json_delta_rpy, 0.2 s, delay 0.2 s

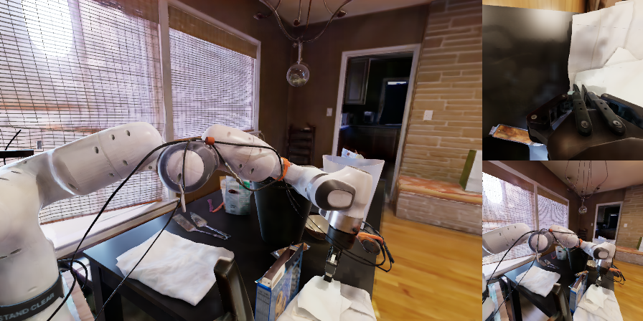R 647 -365 41, -16 9 -98, -96 -25 13, 9. Camera 9 -609 543, 70 68 -22, 70 -71 1

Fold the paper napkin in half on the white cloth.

{"arm": {"position": {"x": -1.1, "y": 0.7, "z": 12.2}, "rotation": {"roll": 0.6, "pitch": -1.3, "yaw": -0.6}, "grip": 0.00}}
